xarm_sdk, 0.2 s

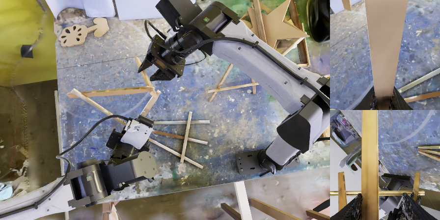R 279 29 214, -15 68 -72, -54 -66 -52, 38. L 160 78 151, 74 -31 -60, -52 -82 -23, 13. Camera 52 16 820, 20 -3 -98, -15 -99 0
right.set_servo_cartesian([278.9, 28.7, 213.6, -144.1, 27.9, -20.8])
right.set_gripper_position(344)
left.set_servo_cartesian([159.7, 78.1, 151.2, -159.3, -50.5, -48.8])
left.set_gripper_position(116)

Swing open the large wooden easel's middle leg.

right.set_servo_cartesian([273.0, 6.7, 236.5, -144.8, 29.9, -19.7])
right.set_gripper_position(348)
left.set_servo_cartesian([160.1, 71.1, 154.7, -165.2, -53.3, -41.4])
left.set_gripper_position(0)
